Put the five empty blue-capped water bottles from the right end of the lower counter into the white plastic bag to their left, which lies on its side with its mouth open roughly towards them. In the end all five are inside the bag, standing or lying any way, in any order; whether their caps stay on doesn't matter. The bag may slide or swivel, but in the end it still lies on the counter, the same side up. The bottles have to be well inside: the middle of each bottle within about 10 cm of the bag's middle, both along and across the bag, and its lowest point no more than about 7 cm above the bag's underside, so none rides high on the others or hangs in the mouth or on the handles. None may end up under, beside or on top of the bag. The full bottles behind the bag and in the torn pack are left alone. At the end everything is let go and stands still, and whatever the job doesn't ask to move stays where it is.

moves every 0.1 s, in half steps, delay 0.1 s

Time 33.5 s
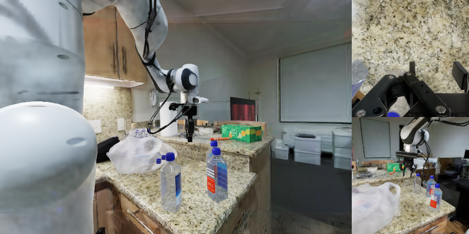C502 R517531423502600503494497600056e460426322

R575446402505482424500
R560468424504484442500
R544486447504488459500
R524502472505492477500
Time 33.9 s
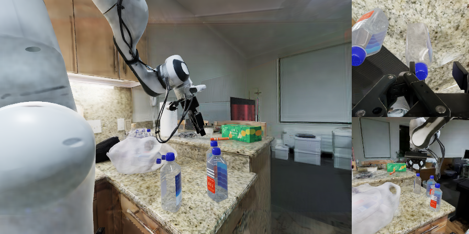C502 R530522409538592504486501599056e448424311

R513512492506494487500
R504512501506494494500
R498508506506494495500
R496506507505494497500
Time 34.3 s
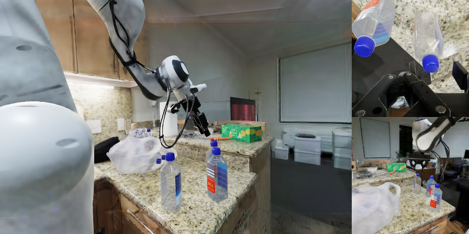C502 R533523407542591505485502599056e445424309

R493506508505494497500
R493506508505494497500
R493506508505494497500
R494504505
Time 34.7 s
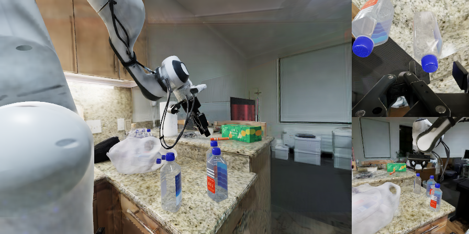C502 R532523408542590506484501599056e445424309

hold
hold
hold
hold
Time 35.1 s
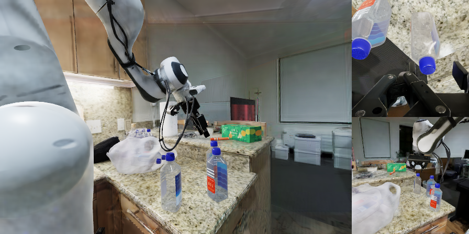C502 R532524408543590508483499599056e445424309

hold
hold
hold
hold
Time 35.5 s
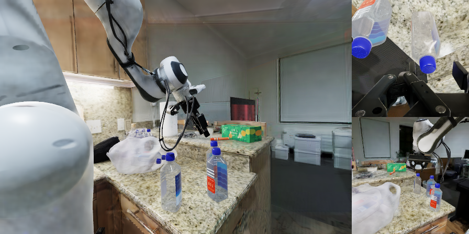C502 R532523408543590508483500598056e444424309

hold
R510510503
R518518504499502502500
R537538510
R552556514500504500500
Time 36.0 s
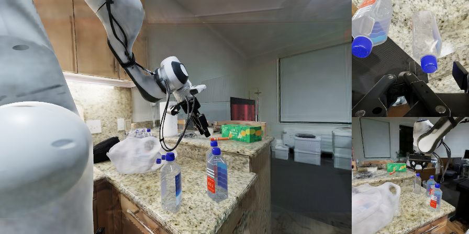C502 R533524408544590508483500599056e445424309

R559564519
R557564524499506502500
R546550527501506503500
R537536530501506503500
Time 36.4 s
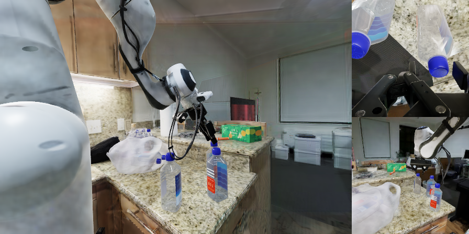C502 R541532407544590507483501599056e452424314

R523522526501506503500
R516512524
R510506520
R507504517
